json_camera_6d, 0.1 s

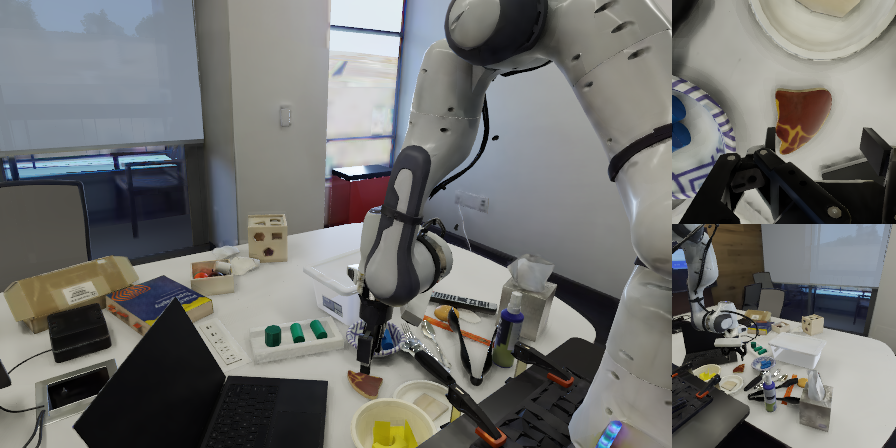R 76 295 905, -4 94 34, -36 30 -88, 73. Camera 664, 3 -94 -34
{"arm": {"position": [0.076, 0.295, 0.905], "rotation": [0.931, 0.157, -0.329, -0.362, 0.300, -0.882], "gripper": 0.073}}

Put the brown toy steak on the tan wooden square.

{"arm": {"position": [0.069, 0.306, 0.915], "rotation": [0.921, 0.156, -0.357, -0.388, 0.308, -0.868], "gripper": 0.073}}
